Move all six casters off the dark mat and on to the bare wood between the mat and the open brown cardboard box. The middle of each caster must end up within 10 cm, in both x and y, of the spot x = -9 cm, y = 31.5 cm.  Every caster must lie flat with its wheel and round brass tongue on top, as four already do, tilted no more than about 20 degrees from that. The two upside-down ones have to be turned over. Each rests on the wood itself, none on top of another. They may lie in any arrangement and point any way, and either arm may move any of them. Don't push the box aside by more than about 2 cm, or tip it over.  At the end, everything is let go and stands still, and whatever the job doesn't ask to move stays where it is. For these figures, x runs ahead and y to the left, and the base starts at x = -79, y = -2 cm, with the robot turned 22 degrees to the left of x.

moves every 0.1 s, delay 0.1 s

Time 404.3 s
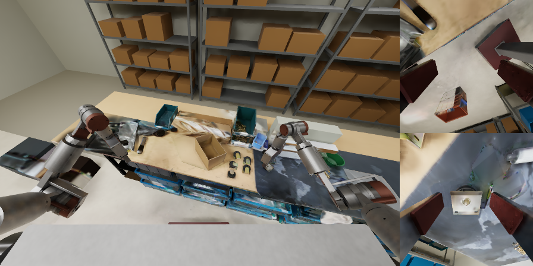C548 R612699359506600494579499562064e634634287 L398661350505600499572496431084e362628290 E500548

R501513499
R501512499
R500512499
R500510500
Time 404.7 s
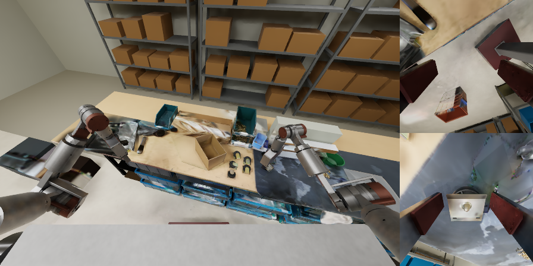C548 R612704358506600495579499562064e633635286 L398661350505600499572496431084e362628290 E500548

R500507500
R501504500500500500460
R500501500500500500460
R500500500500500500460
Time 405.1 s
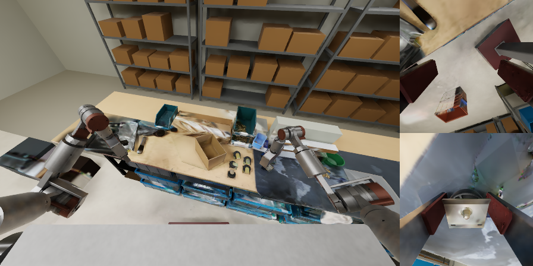C548 R612706358506600494579499562051e633635285 L398661350505600499572496431084e362628290 E500548

R500500500500500500460
R500500500500500500460
R500496500
R500493500
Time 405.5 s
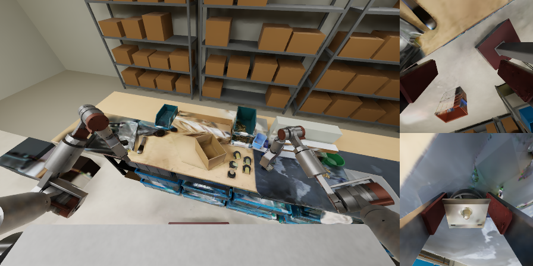C548 R612706358506600494579499562051e633635285 L398661350505600499572496431084e362628290 E500548

R500489500
R500486500
R499484500505503499490
R497481499510506497490
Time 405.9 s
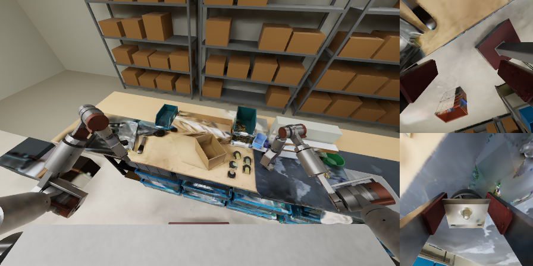C548 R611700359506600497580497560051e634636284 L398661349505600499572496431084e362628290 E500548

R496486497513507497490
R495491497516508497490
R495492496516508498490
R495493495516508499490
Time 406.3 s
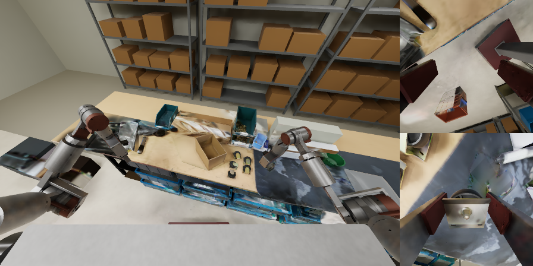C548 R609695357511598518586481547051e637640273 L398661350505600499572496431084e362628290 E500548

R495493496517508499490
R495493496517508499490
R495493496516508500490
R494493496516507501490
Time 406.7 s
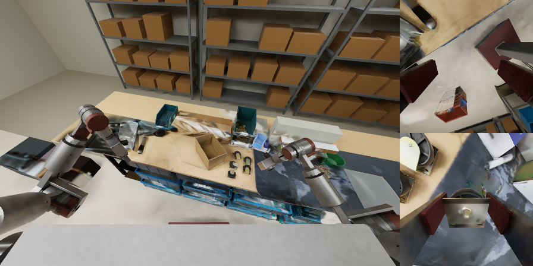C548 R607691356516590541591471529051e639644260 L398661350505600499572496431084e362628290 E500548

R493493495517507501490
R493492495517507501490
R493492495517507502490
R493494495517506503490
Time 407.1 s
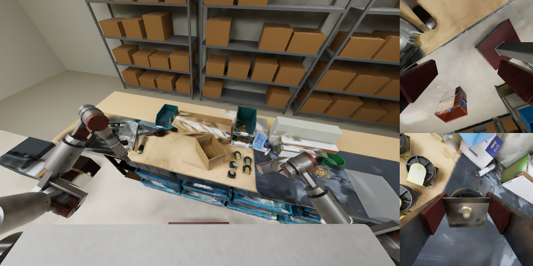C548 R605687355520577561594468510051e639648246 L398661350505600499572496431084e362628290 E500548

R493493495517505503490
R493492495517505503490
R493493494517505503490
R493494494517505504490
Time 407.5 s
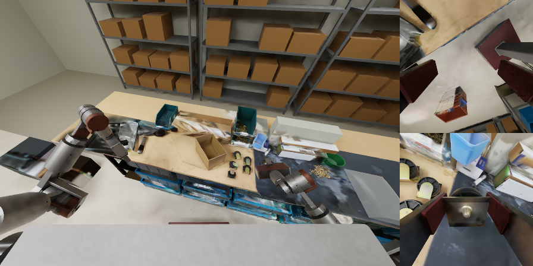C548 R602684354523559578596472494051e636650231 L398661350505600499572496431084e362628290 E500548

R492493495517504505490
R492493495517503505490
R492493494518503505490
R491494493517502505490e476502468
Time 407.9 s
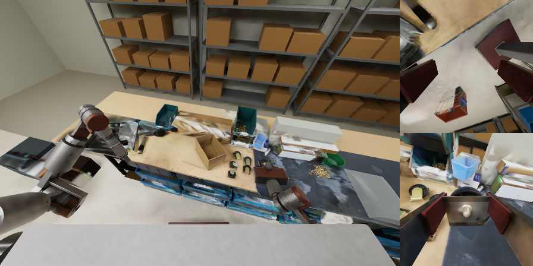C548 R598679352523537590597484481051e630651218 L398661349505600499572496431084e362628290 E500548

R491493494517501504490
R491494494517501505490
R495497496509501502490
R498499499
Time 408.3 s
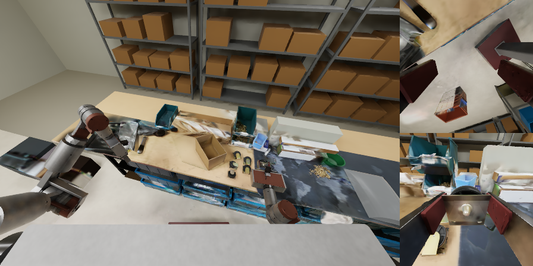C548 R595678349523519595597495478051e622651209 L398661350505600499572496431084e362628290 E500548

hold
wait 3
R498504498e500500500
R490515493500501501490e497501501
R480524486e493503503
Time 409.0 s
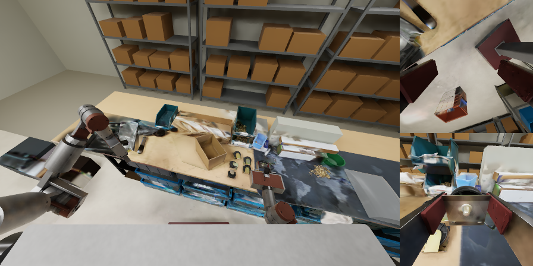C548 R593680348524519595597496477051e620652209 L398661350505600499572496431084e362628290 E500548

R472527481501500501490e491503503
R466526478503500501490e490504505
R465520478506499501490e489504506
R465510481508497501490e491504505
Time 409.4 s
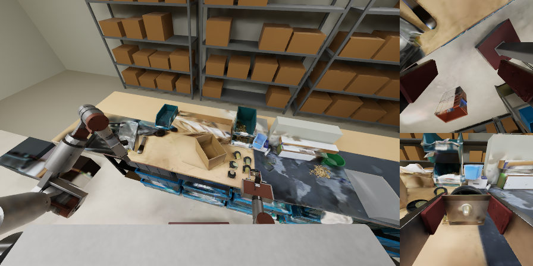C548 R580691339523514596597499477051e617653211 L398661350505600499572496431084e362628290 E500548

R470504484507496500490e493503504
R481501490504497500490e496502503
R493500496e499501501
hold
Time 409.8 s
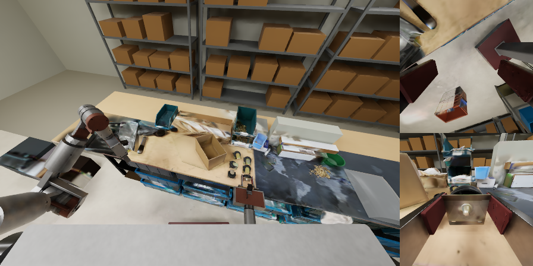C548 R571692335519508598598501481051e614654212 L398661350505600499572496431084e362628290 E500548

hold
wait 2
R499503500500502500490
R499507500499504500490
R498506500499504501490
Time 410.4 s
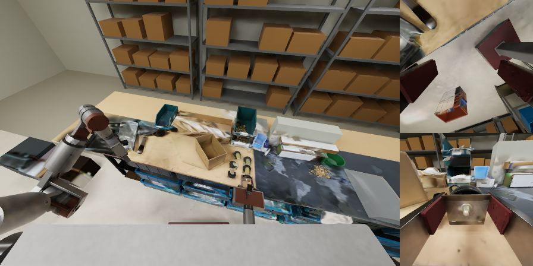C548 R571693335522509597598501478051e613654212 L398661350505600499572496431084e362628290 E500548

R499505500
R500505500
R500505500
R500505500
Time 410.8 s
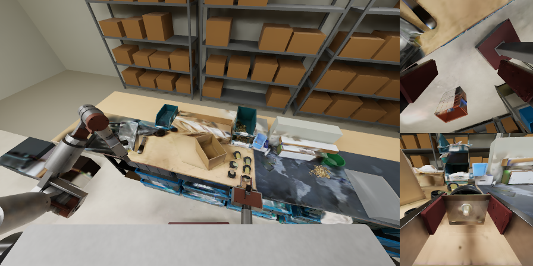C548 R571696335524509597597501476051e610655213 L398661350505600499572496431084e362628290 E500548

R500504500
R499503500
R499503500
R500503500
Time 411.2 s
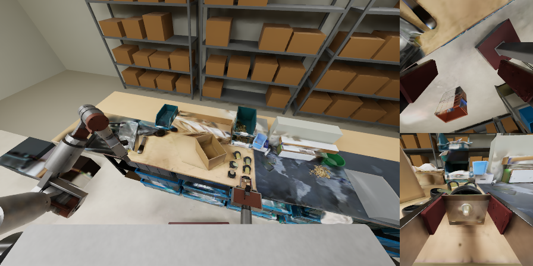C548 R571697335524509597597501476051e610655214 L398661350505600499572496431084e362628290 E500548

R500503500
R500502500
R500502500
hold
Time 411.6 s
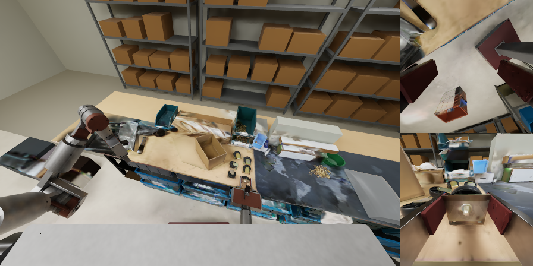C548 R571698335524509597597501476051e609655214 L398661350505600499572496431084e362628290 E500548

R500500500500500500517
R500500500500500500517
R500501500500500500511
hold
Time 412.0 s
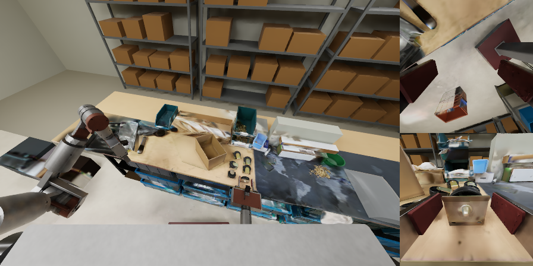C548 R571698335524509597597501476067e609655213 L398661350505600499572496431084e362628290 E500548

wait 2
R500501500492500502500
R500502500484500504500
R501502500482500505500
R501502500482500505500
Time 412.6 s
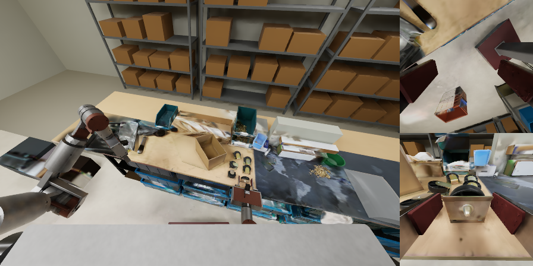C548 R571699335523528593597499476067e609654210 L398661350505600499572496431084e362628290 E500548

R500501499482500506500
R500502499482500506500
R500503500482500505500
R500501501482501505500
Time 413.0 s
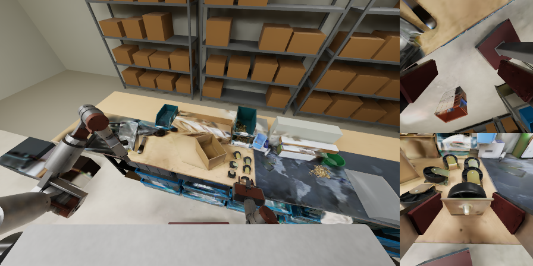C548 R571701334520555581597499477067e609654211 L398661350505600499572496431084e362628290 E500548

R499502500482501506500
R499502500482500506500
R500501500482500505500
R500500501482500505500
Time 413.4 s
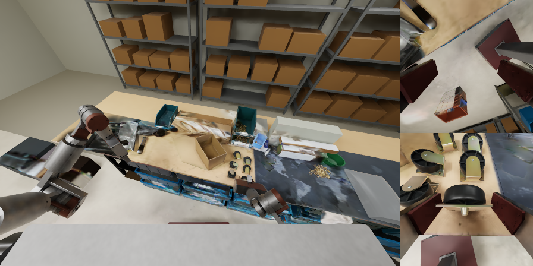C548 R572701334516576563597499476067e607656221 L398661350505600499572496431084e362628290 E500548

R499500500482500505500
R499500500482500505500
R499500501482500505500
R499500501482500504500
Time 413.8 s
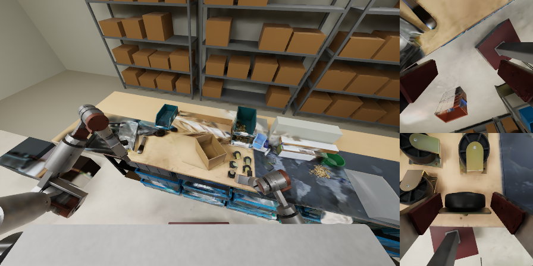C548 R571701334509591540597500477067e603656237 L398661350505600499572496431084e362628290 E500548

R499499501482500504500
R499499501482500505500
R499499501482500505500
R499499501482500505500
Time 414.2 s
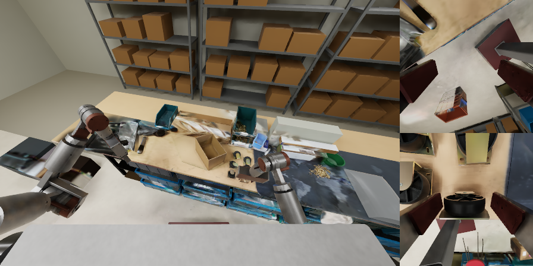C548 R571701334503599513597500477067e599654254 L398661350505600499572496431084e362628290 E500548

R499499501482500505500
R500499501482500504500
R499499501490500502500
R499498502
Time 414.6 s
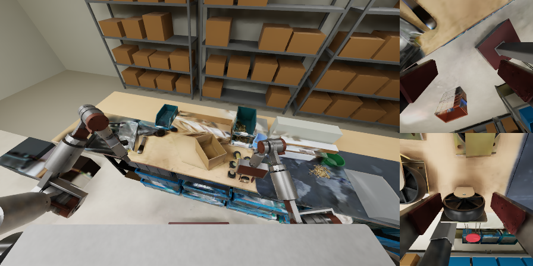C548 R571701334498599490597500477067e597651266 L398661349505600499572496431084e362628290 E500548

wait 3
R499501498
R497501495
R498501496500500500460
R500501499500500500460
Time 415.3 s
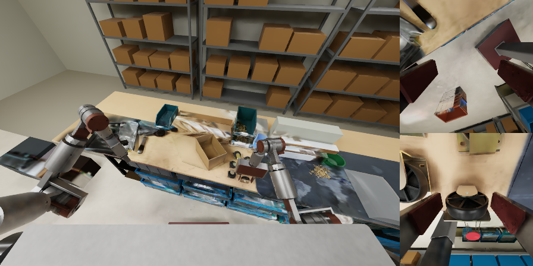C548 R570702332498599490597500477050e596651267 L398661350505600499572496431084e362628290 E500548

R500500500500500500460
R500500500500500500460
R500500500500500500460
R500497500508500498490
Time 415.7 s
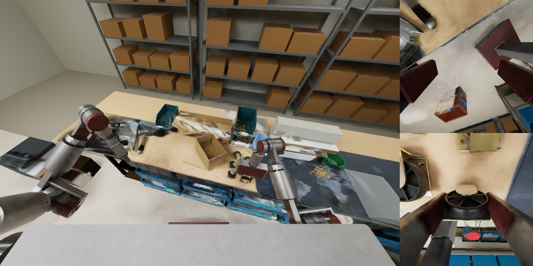C548 R570702332498599490597500477050e596651264 L398661350505600499572496431084e362628290 E500548

R501495501515500497490
R501498500517500496490
R501500500518500495490
R501501500518500496490
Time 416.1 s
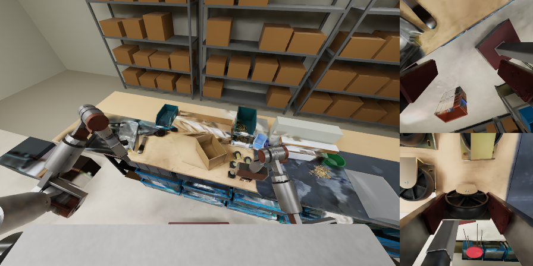C548 R570700333503599515597500477050e599654253 L398661350505600499572496431084e362628290 E500548

R501501500518500496490
R501502499517500495490
R501502500517500495490
R501502500518499496490
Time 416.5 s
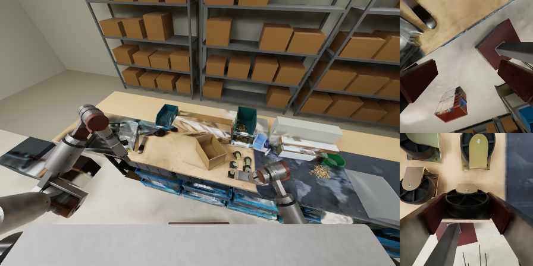C548 R570700334510591541597500477050e603657236 L398661350505600499572496431084e362628290 E500548

R501503499518499496490
R502503500517500496490
R500503500517500495490
R501503499518500495490
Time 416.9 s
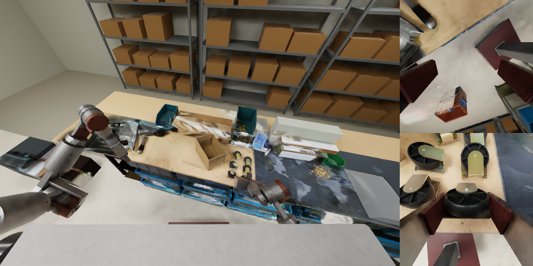C548 R571700335515575565597501476050e608656222 L398661350505600499572496431084e362628290 E500548

R501504499518499495490
R501505499517499495490
R500504500517499495490
R500505500517499495490
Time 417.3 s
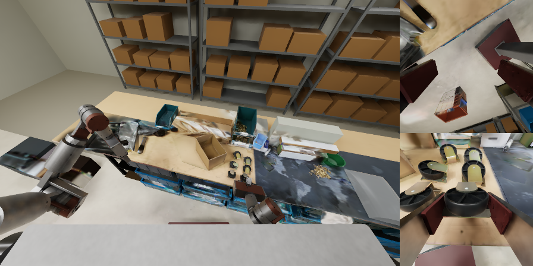C548 R572702336519553582597501477051e609654211 L398661350505600499572496431084e362628290 E500548

R500506501518500495490
R499504500510499497514
R498501499502499498513
R500500500500500500508
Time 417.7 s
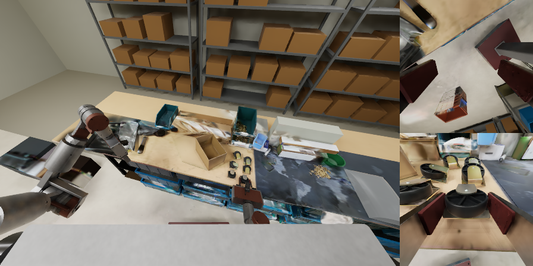C548 R571704335521539590597500477065e608654207 L398661350505600499572496431084e362628290 E500548

hold
hold
hold
R500496499
R500493497
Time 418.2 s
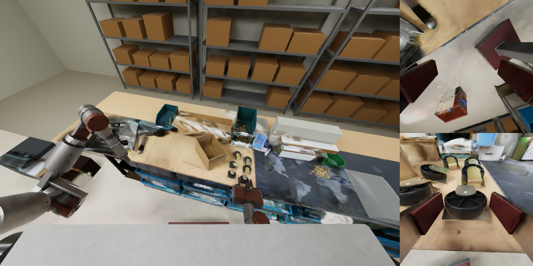C548 R571704335521539590597500478064e608653207 L398661350505600499572496431084e362628290 E500548

R499490496
R499488495
R499486493
R500485491
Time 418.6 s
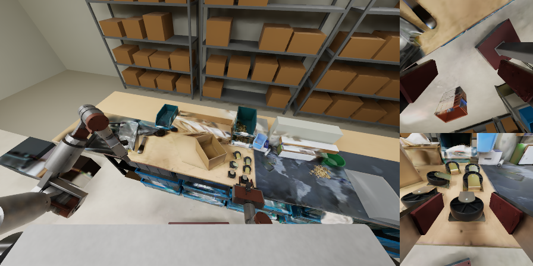C548 R571698333520539590597500478064e609653205 L398661349505600499572496431084e362628290 E500548

R501476495
R501469498
R502468498
R503470498
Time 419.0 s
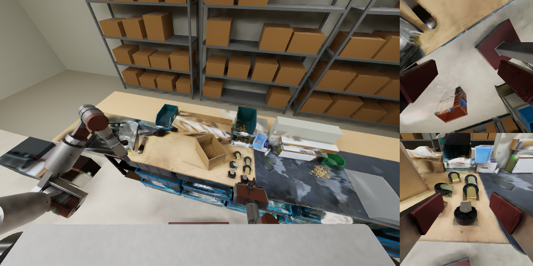C548 R571686332520539590597500478064e609652202 L398661349505600499572496431084e362628290 E500548

R502484498
R500496499
hold
hold
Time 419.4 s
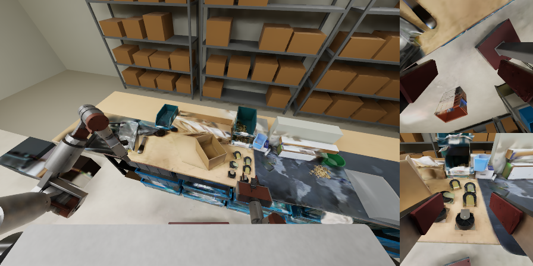C548 R571681331520539590597501478064e610651201 L398661349505600499572496431084e362628290 E500548

hold
hold
hold
hold
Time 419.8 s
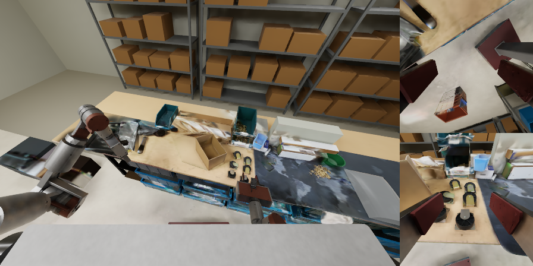C548 R571681331520539590597501478064e610651201 L398661349505600499572496431084e362628290 E500548

hold
hold
hold
hold
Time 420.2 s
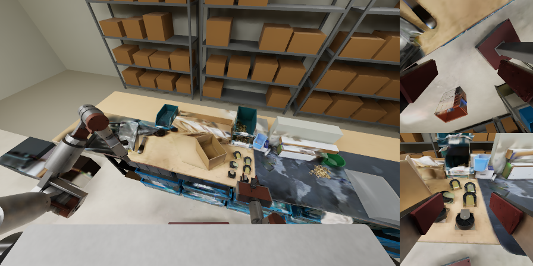C548 R571681331520539590597501478064e610651201 L398661349505600499572496431084e362628290 E500548

hold
hold
hold
hold
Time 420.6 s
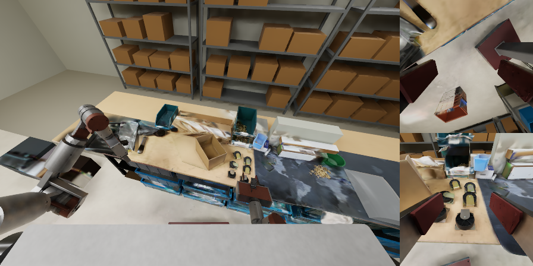C548 R571681331520539590597501478064e610651201 L398661349505600499572496431084e362628290 E500548

done
